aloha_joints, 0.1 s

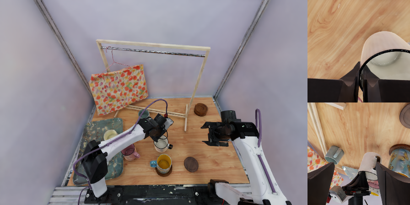R joints -4 68 75 -75 -6 90, 251 -271 239, 37 8 -92, -93 7 -37, 69. L joints -49 107 91 -47 -3 4, 288 -6 138, 33 -31 -89, -77 -63 -7, 6. Camera -55 1 873, 66 1 -75, -1 -100 -3
[-0.850, 1.868, 1.580, -0.819, -0.053, 0.067, 0.07, -0.070, 1.195, 1.307, -1.302, -0.098, 1.575, 0.77]

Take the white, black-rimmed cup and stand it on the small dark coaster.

[-0.961, 1.894, 1.710, -0.808, -0.169, -0.164, 0.00, -0.140, 1.176, 1.261, -1.380, -0.192, 1.505, 0.77]
